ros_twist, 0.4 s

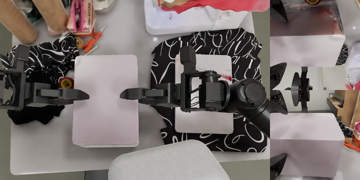R 306 70 171, -1 83 -56, 1 -56 -83, 92. L 297 199 170, 4 -83 -56, 2 -56 83, 92. Camera 156 42 1074, 19 1 -98, 4 -100 0

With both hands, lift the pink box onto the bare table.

right_twist: {linear: {x: 0.001, y: -0.003, z: -0.050}, angular: {x: 0.01, y: 0.00, z: 0.01}}
right_gripper: {position: 0.092}
left_twist: {linear: {x: -0.001, y: 0.002, z: -0.051}, angular: {x: -0.01, y: 0.00, z: -0.01}}
left_gripper: {position: 0.092}
